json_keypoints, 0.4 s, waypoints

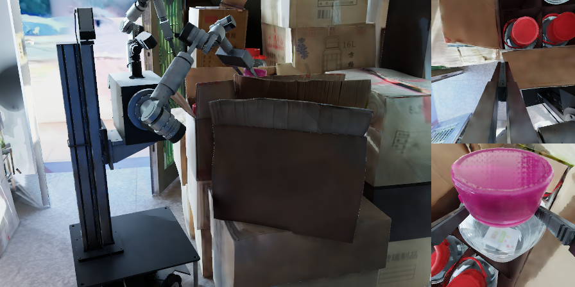R 523 52 1030, 67 27 -70, 38 -92 1, 86. L 266 357 1094, 26 -7 -96, -27 -96 0, 0. Camera -349 -1654 1395, 36 87 -34, 92 -38 0
{"right": {"points": [442.6, 19.2, 1113.0, 502.4, 100.4, 1029.2, 542.8, 2.7, 1030.0]}, "left": {"points": [234.7, 365.1, 1210.0, 262.9, 347.5, 1094.3, 268.3, 366.8, 1094.4]}}

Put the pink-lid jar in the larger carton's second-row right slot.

{"right": {"points": [420.3, 59.3, 968.3, 491.0, 91.4, 869.9, 488.6, 19.6, 871.0]}, "left": {"points": [235.7, 363.0, 1208.9, 264.2, 345.3, 1093.2, 269.5, 364.6, 1093.3]}}
